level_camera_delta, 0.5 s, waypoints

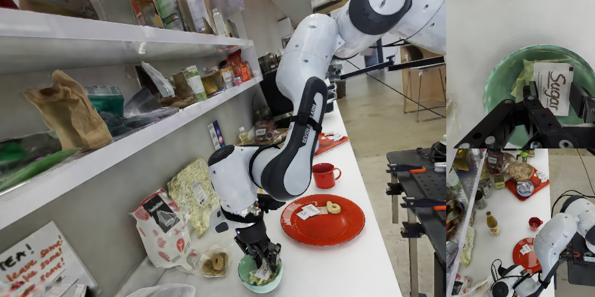R -39 487 454, 2 100 1, 76 -1 -65, 39. Camera 537, -9 29 95, 95 31 0

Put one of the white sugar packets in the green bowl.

R488500503499499502461
